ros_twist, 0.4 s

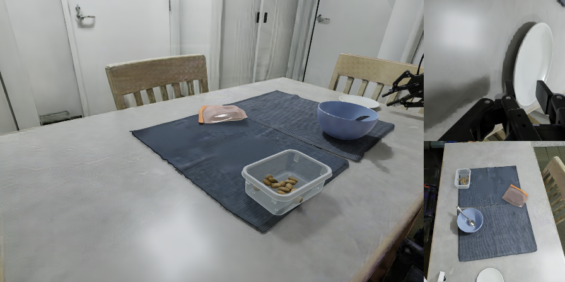R 462 -551 41, 74 20 -65, 62 17 76, 32. Camera 186 514 314, 67 -59 -46, -64 -77 5

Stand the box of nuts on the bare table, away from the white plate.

twist: {linear: {x: -0.031, y: 0.227, z: 0.077}, angular: {x: -0.37, y: 0.22, z: 0.35}}
gripper: {position: 0.032}
